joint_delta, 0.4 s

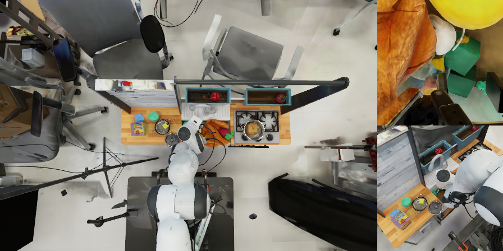R joints 5 74 -12 -89 -23 176 12, 656 -60 63, 22 -20 -95, -20 95 -25, 43. Camera 528 -16 1308, 10 0 -99, 4 -100 0

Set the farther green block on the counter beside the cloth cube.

R483548513571508474492500
